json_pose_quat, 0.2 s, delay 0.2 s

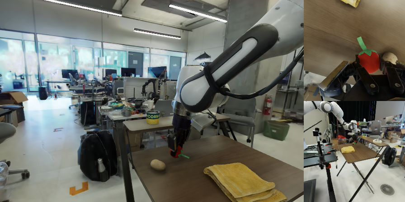R 732 200 60, 11 5 -99, -44 90 0, 44. Camera 264 527 367, 90 -40 -18, -40 -92 4
{"arm": {"position": [0.732, 0.200, 0.060], "rotation": [0.058, -0.226, 0.972, 0.011], "gripper": 0.044}}

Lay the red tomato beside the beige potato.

{"arm": {"position": [0.745, 0.201, 0.019], "rotation": [0.061, -0.217, 0.974, 0.002], "gripper": 0.004}}
